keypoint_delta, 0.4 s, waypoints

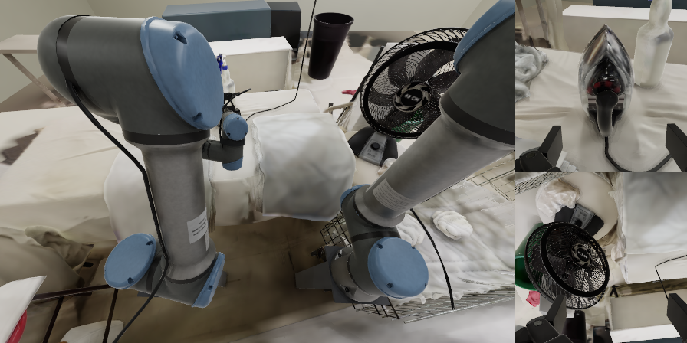R 549 -62 296, -2 88 48, -100 -2 0, 87. L -179 492 669, -35 43 83, 92 0 39, 88. Camera 660, -1 82 57, 100 1 0

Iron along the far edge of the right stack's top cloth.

R500500500505500500496500500 L453580604495500497503500501
